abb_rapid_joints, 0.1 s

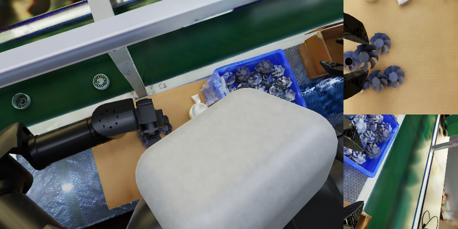R joints 19 -22 -65 -108 5 27 96, 267 -548 198, 69 41 -59, 49 -87 -2, 92. L joints -61 44 -96 -126 -38 -8 -82, 239 70 52, -1 0 -100, 10 100 0, 50. Camera 144 38 847, 14 -5 -99, -34 -94 0
T_ROB_R: MoveAbsJ [19.1,-21.9,-65.0,-108.5,4.7,27.5,96.0], vmax, fine, tool0;
T_ROB_R: g_MoveTo 92.4;
T_ROB_L: MoveAbsJ [-61.3,44.2,-96.5,-125.9,-38.4,-7.7,-81.6], vmax, fine, tool0;
T_ROB_L: g_MoveTo 49.7;

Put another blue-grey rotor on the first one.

T_ROB_L: MoveAbsJ [-61.0,43.5,-96.6,-125.8,-38.9,-7.2,-81.8], vmax, fine, tool0;
T_ROB_L: g_MoveTo 45.8;
